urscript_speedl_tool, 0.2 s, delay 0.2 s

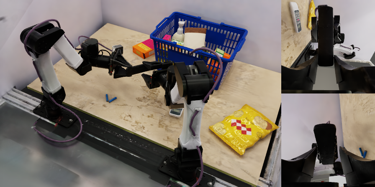R 24 788 1011, -44 7 90, -7 99 -12, 59. L -47 779 993, 99 5 -16, 7 -99 9, 38. Camera 950, 0 68 74, 100 0 0

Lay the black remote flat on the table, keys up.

speedl(in_tool([0.000, -0.010, 0.000, 0.03, 0.00, 0.00]), a=5) # right
rq_move(255) # right
speedl(in_tool([-0.002, 0.010, -0.001, -0.04, -0.02, 0.05]), a=5) # left
rq_move(255) # left
